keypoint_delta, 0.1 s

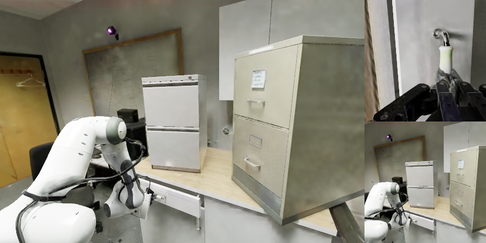R -214 722 927, 54 38 75, -22 93 -31, 12. Camera 639, -1 24 97, 100 5 0

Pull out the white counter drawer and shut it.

R525507551495507500501485507
